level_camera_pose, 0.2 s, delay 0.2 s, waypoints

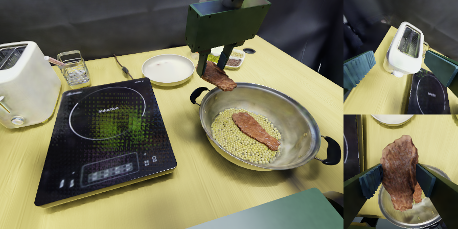R 98 231 374, -6 98 17, 92 -1 40, 54. L -474 155 287, -18 65 73, 78 -36 51, 86. Base. Head -14 47. Camera 389, -1 74 68, 100 1 0
R525558344494598517592499540054 L381539322482565573578464551086 B500500500 E500500

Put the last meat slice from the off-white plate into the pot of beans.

R538563323494598517592499540043 L382539322 B500500499 E500498
